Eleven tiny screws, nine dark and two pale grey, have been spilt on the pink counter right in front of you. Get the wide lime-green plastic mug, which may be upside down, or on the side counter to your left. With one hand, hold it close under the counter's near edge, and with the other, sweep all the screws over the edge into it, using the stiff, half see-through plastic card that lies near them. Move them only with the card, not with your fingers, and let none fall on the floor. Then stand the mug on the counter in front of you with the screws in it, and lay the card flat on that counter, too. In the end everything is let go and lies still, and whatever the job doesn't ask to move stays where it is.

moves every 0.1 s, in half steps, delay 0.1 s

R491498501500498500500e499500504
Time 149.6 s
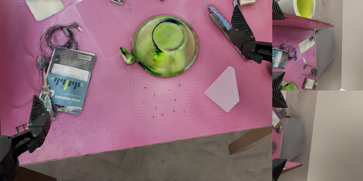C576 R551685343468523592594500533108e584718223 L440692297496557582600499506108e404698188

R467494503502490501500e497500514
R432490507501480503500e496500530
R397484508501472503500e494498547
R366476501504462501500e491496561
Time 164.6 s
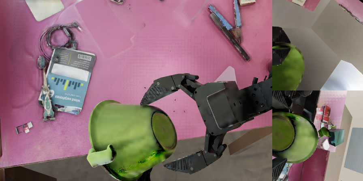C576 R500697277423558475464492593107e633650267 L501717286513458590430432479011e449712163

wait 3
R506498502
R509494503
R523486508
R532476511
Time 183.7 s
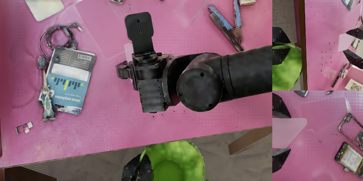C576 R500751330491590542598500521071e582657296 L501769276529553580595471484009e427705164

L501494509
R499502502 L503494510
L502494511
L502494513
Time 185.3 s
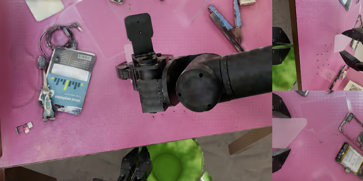C576 R500753330491590542598500521071e582658296 L501769281529553580595471484009e428707166

R500504500 L502496507
R499506502 L502496505
R499508502 L502496505
R500500500 L500500500
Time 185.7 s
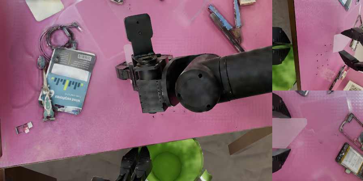C576 R500753330491590543598500522071e581658296 L501769281529553580595471484009e428707167

R500500500
hold
hold
hold
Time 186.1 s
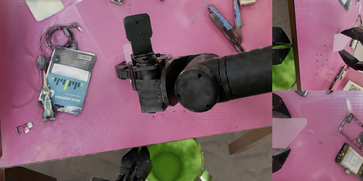C576 R499753330491590543598500522071e581658296 L501769281530553580594471484009e428707167

hold
R503500497
R504502495
R506502483
R509502476
R510504465
R512504462
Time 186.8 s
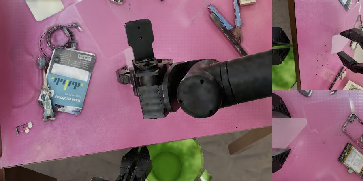C576 R501754326491590543598500521071e583659295 L501769281530553580594471484009e428707167

R511504457
R512504455
R512504453
R512504453
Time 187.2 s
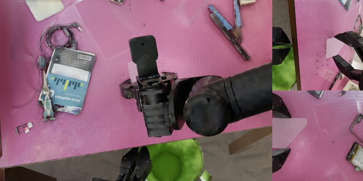C576 R502754319491590543598500521071e584660295 L501769281530553580594471484009e428707167

R512504453
R510504455
R510504455
R512504453
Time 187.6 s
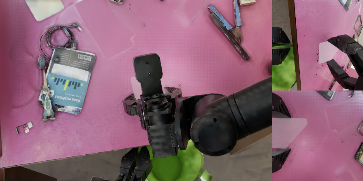C576 R504754309491590543598500521071e586662294 L501769281530553580594471484009e428707167

R512504453e493498502
R512504453e489494502
R512502455
R509502457
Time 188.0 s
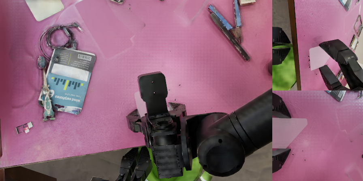C576 R507754300491590543598500521071e585663294 L501769281530553580594471484009e428707167

R507502458
R508502460
R508500467e479490505
R506496472e474482508
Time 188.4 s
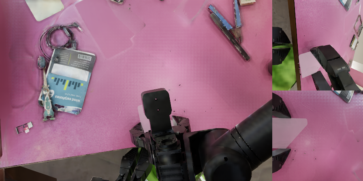C576 R509755292491590542598500521071e584664294 L501769281530553580594471484009e428707167

R500494487
R500486494
R500474494
R499472497e483464511
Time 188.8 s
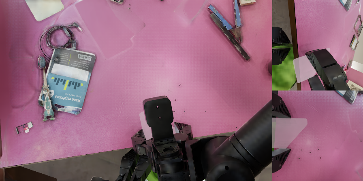C576 R509753290491590542598499522071e581662295 L501769281530553580594471484009e428707167

R499476502e479458512
R499484504
R497492501
hold
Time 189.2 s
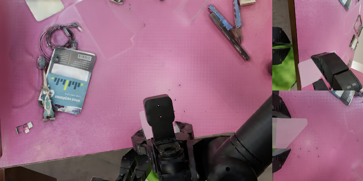C576 R509749290491590542598499521071e579656296 L501769281530553580594471484009e428707167

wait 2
R501500509
R502500518502502501490
R507502541
R510502557504504501490e508468503
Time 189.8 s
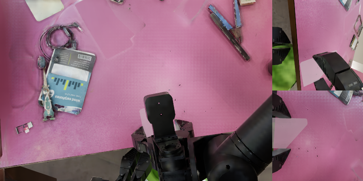C576 R509750293491590542598500521071e580655297 L501769281530553580594471484009e428707167

R512500568506508502490e509464503
R513500571506506500490
R513502571504504499490
R515502571504506499490
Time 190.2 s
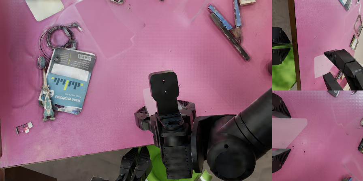C576 R512751306492589545598500518071e583650297 L501769281530553580594471484009e428707167

R513500571504506499490
R511500570504506501490
R510500572504506501490
R511500570504506501490
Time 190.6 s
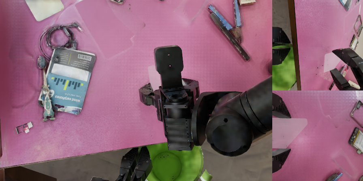C576 R514752320494588547599500514071e586648296 L501769281530553580594471484009e428707167

R511500565504506501490
R511504559504504499490
R507508541
R504510525
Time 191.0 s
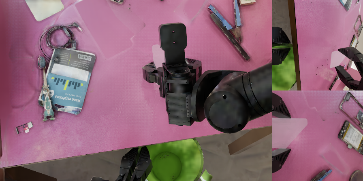C576 R516752331494587550599500512071e587647296 L501769281530553580594471484009e428707167

R504512508
R503512499
R501510490
R502508484
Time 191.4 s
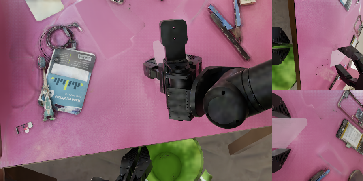C576 R516754332494586550599500511071e586648296 L501769281530553580594471484009e428707167

R506508470
R508508460
R508508454
R509506452
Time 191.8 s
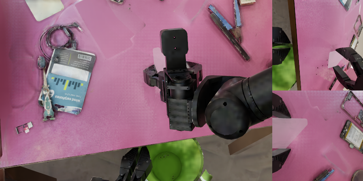C576 R516754326494586550599500511071e586649296 L501769281530553580594471484009e428707167

R509506450
R509506452
R509506452
R507506451
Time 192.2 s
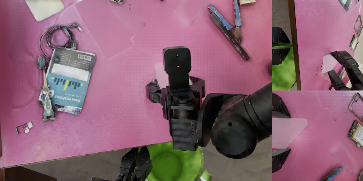C576 R517754317494586550599500511071e586651296 L501769281530553580594471484009e428707167

R505506451
R507506451
R507506450
R507506450
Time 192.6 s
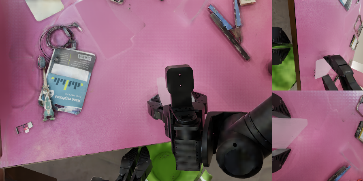C576 R518754308495586550599500511071e585654296 L501769281530553580594471484009e428707167

R505506451
R507506451
R505506455
R507506458e464502504
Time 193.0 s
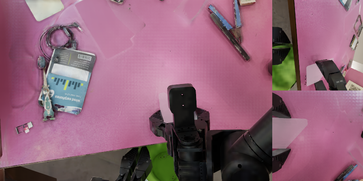C576 R519755299494586550599500511071e582656296 L501769281530553580594471484009e428707167

R506504464e462496505
R507500469
R503488480498502499490
R502478484496502501490
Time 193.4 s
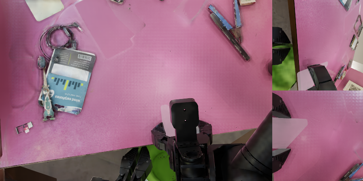C576 R520755293495587549599499511071e578655297 L501769281530553580594471484009e428707167

R498470493494500500490
R499466502494500500490e504452506
R494474504e494456504
R496482505
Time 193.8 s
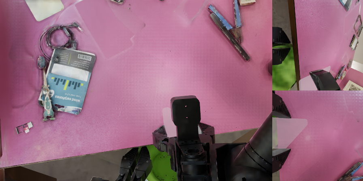C576 R521750292496589545599500511071e578651297 L501769281530553580594471484009e428707167

R500494500
hold
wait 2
R510504512496504499490e522498499
R540514542491516495490e560496494
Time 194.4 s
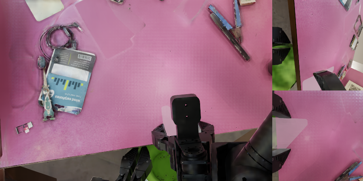C576 R521749292496590544599499510071e582649297 L501769281530553580594471484009e428707167

R572520571485532495490e602496483
R595522579477542498490e628494469
R597516567472546507490e631494455
R579506552476542513490e610496452
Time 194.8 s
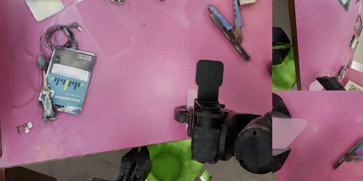C576 R539754304507596527599497485071e600648292 L501769281530553580594471484009e428707167

R548500532486528510490e570498464
R520498516494512504490e529500485
R502498505
hold
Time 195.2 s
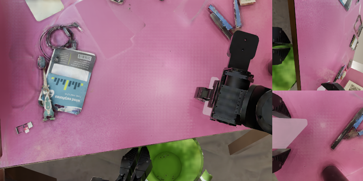C576 R545754308506598520596499473071e611648287 L501769281530553580594471484009e428707166

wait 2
L501500496
L501500492
L502500484
L504498478
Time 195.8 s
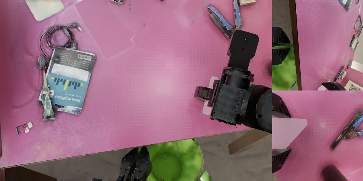C576 R545754308506598520596500473071e611648287 L500769280529552580594471484009e428706166

L504498472
L504498470
L504498470
L504498472
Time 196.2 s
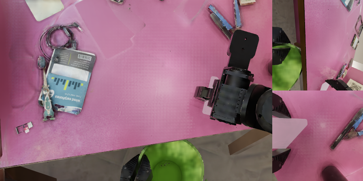C576 R545754308506598520596500473071e611648287 L501769274529553580594471484009e427704163

L504494472
L504492472
L506476472
L502470471
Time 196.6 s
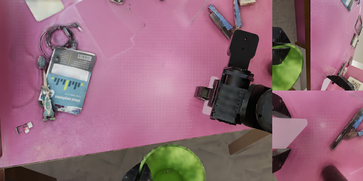C576 R545754308506598520596500473071e611648287 L501767270530552580594471484009e425701160

L500446481
L500432489
L497416503
L495412509
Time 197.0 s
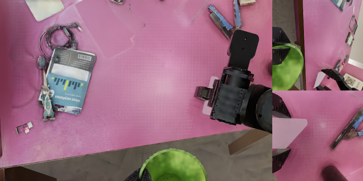C576 R545754308506598520596500473071e611648287 L501753267530553580594471484009e420696158

L493406514
L493406514
L493410513
L494416511
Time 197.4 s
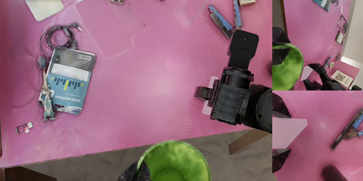C576 R545754308506598520596500473071e611648287 L500735269530553580594471484009e415693160

L495438509
L495458507
L497480503e488500515
L499494502e490500511
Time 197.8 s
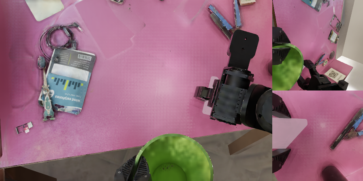C576 R545754308506598520596500473071e611648287 L499726270530553580594471484009e413692161

hold
hold
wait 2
L497502503
L495504507
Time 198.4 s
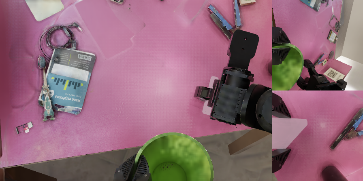C576 R545754308506598520596500473071e611648287 L499725271530553580594470484009e412692162

L491504518
L489506524
L488504528
L487506529e490512528
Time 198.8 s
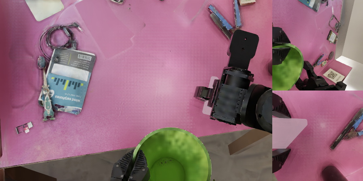C576 R545754308506598520596500473071e611648287 L498726275530553580594470484009e411694165

L487506529e487510531
L485506529
L489504517
L491504520
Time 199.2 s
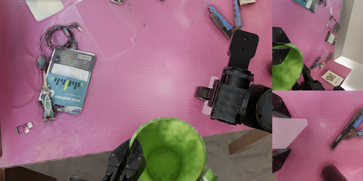C576 R545754308506598520596500473071e611648287 L495726279530552580594471484009e410696169

L491508524
L485506531
L485506529
L491504518
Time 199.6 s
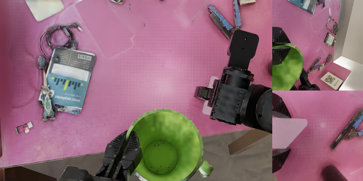C576 R545754308506598520596500473071e611648287 L494727284530553580594470484009e410698172

L491504518e491502520
L489506524e489504526
L485506531
L485506531
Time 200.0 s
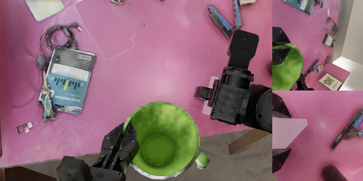C576 R545754308506598520596500473071e611648287 L492728288530553580594470484009e409699176

L491504520
L491504518
L490506522
L485506529
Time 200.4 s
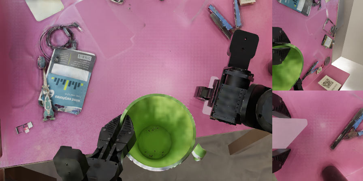C576 R545754308506598520596500473071e611648287 L491728292530552580594471484009e409700179

L485506531
L491504520
L491504520
L489506524
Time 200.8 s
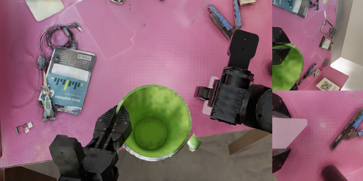C576 R545754308506598520596500473071e611648287 L489729297530552580594471484009e409702182

L489506519
L489504517
L491506518
L491504520
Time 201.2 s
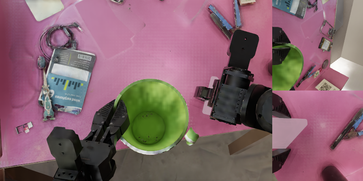C576 R545754308506598520596500473071e611648287 L488730300530552580594471484009e410703184

L491504518
L491504518
L491504518
L493504514
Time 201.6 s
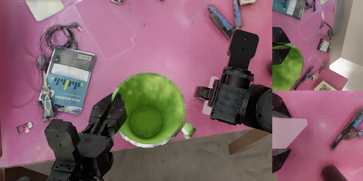C576 R545754308506598520596500473071e611648287 L487730303530552580594471484009e410703186

L493504513
L493504513
L493502513
L492502512
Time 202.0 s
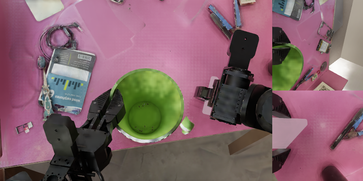C576 R545754308506598520596500473071e611648287 L486730306530552580594471484009e410704187

L494504511
L495504509
L495504507
L496506505
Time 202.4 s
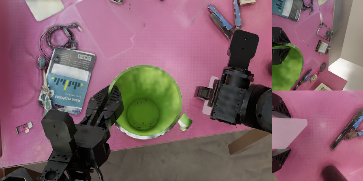C576 R545754308506598520596500473071e611648287 L485731307530552580594471484009e410704188

L495506507
L495506509
L495506507
L496506505
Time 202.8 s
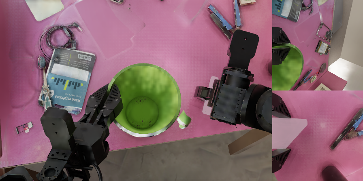C576 R545754308506598520596500473071e611648287 L484731308530552580594471484009e410705189

L497508503
L499510502
L499510502
L499510502
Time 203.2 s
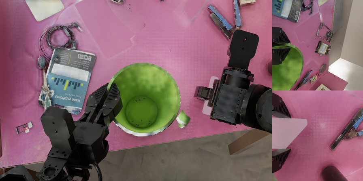C576 R545754308506598520596500473071e611648287 L484732309530552580594471484009e410705189

L497508501
L498506499
L498506499
L498506499
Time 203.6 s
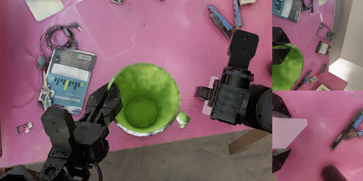C576 R545754308506598520596500473071e611648287 L484733309530552580594471484009e411705189

L498506499
L498506499
L498504499
hold
hold
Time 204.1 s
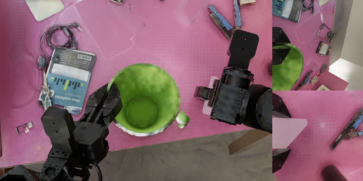C576 R545754308506598520596500473071e611648287 L484733309530552580594471484009e411705189

hold
R500504500
R500506500
R500510500 L500502500498498499540
R500512500 L500502500498498499540
R501512498 L499498502500500500534
R501512498 L497494501500500500516
